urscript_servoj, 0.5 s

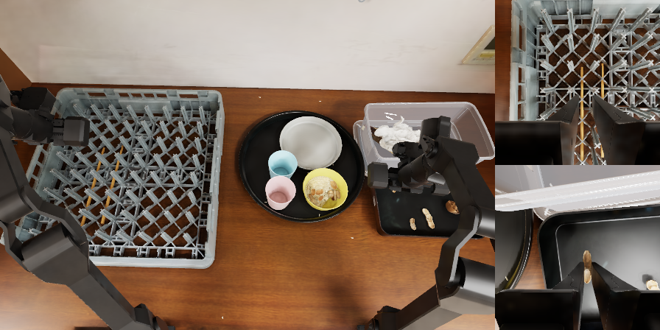R joints -17 107 79 -55 -2 -9, 359 -347 61, 14 -1 -99, -13 -99 -1, 5. L joints 32 127 132 -76 12 33, 434 477 200, 38 0 -92, -3 -100 -1, 13. Camera 56 40 805, 44 0 -90, 0 -100 -1
servoj([-0.2954, 1.8732, 1.3871, -0.9520, -0.0321, -0.1654]) # right
rq_move(239) # right
servoj([0.5619, 2.2086, 2.3096, -1.3351, 0.2028, 0.5683]) # left
rq_move(215) # left

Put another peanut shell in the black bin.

servoj([-0.5029, 1.8101, 1.1610, -0.7297, -0.0039, -0.4108]) # right
rq_move(250) # right
